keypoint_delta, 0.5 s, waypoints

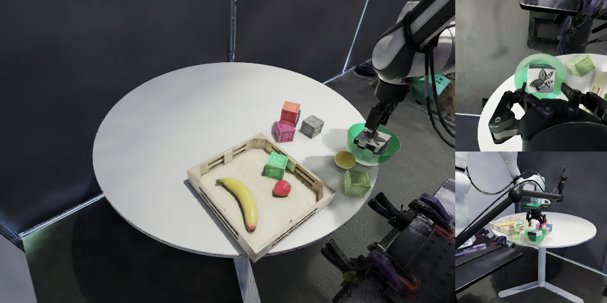R 447 495 587, 7 99 -8, -72 0 -69, 88. Camera 608, 1 71 71, 100 -1 0

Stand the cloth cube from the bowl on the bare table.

R503542500502499501503501500
